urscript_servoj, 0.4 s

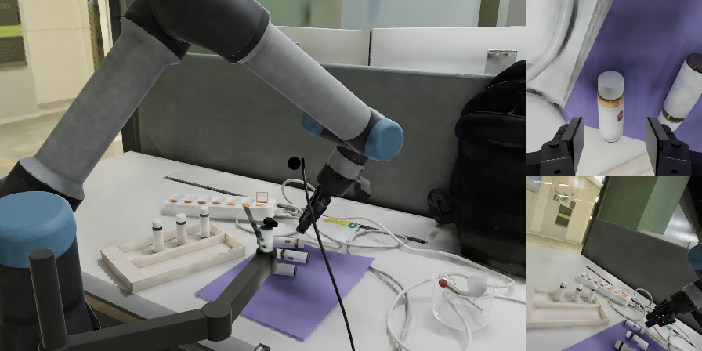R joints -209 -50 86 -102 -72 34, 610 -101 73, -20 46 -86, -92 -40 0, 42. Camera -352 -606 566, 79 51 -33, 54 -84 0
servoj([-3.6501, -0.8709, 1.5048, -1.7718, -1.2624, 0.5879])
rq_move(130)

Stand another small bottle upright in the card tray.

servoj([-3.6392, -0.8512, 1.5255, -1.8171, -1.2590, 0.5951])
